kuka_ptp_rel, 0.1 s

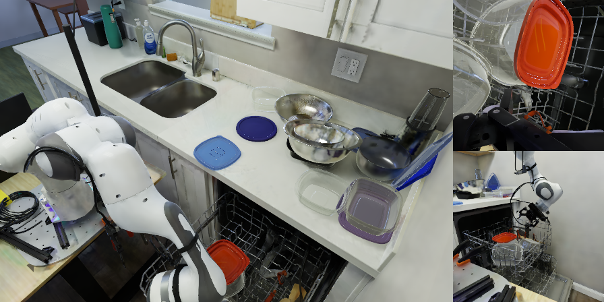R joints 6 55 -16 -91 60 108 -58, 597 75 -145, -19 69 -70, -18 68 71, 88. Camera 838 -208 776, -42 61 -67, 83 56 0

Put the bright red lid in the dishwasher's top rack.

PTP_REL {A1 -0.03, A2 -0.01, A3 0.05, A4 0.00, A5 -0.03, A6 0.04, A7 0.02}
GRIP(87.4)
